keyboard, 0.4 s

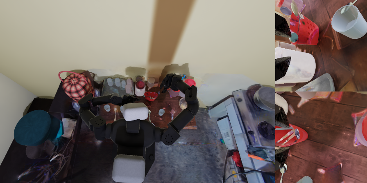R 280 1211 660, -18 98 -5, 26 0 -96, 42. L 23 1241 590, 48 74 46, -83 22 51, 41. Camera 1411, 2 88 47, 100 -2 0

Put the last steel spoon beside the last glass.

R> f3 w8 k1 q5 j3 L> d15 r1 w2 i3 e2 l2
